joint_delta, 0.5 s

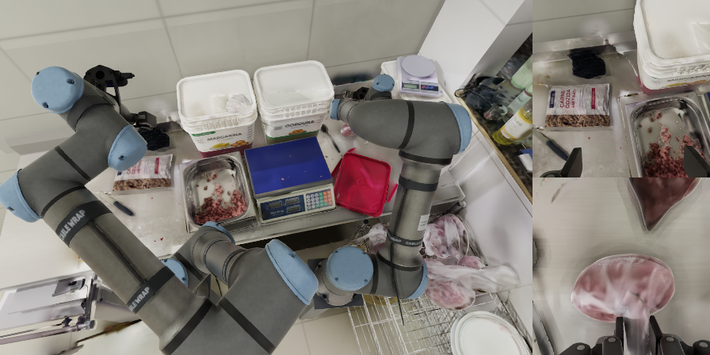R joints -100 -130 -92 -40 93 -18, 667 -493 70, 14 2 -99, 13 -99 0, 24. L joints -45 -52 -110 -86 71 41, 368 306 516, 47 2 -88, 0 -100 -2, 88. Camera -167 -18 1122, 50 -3 -87, -8 -100 -1

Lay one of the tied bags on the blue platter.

R511561467472496530476
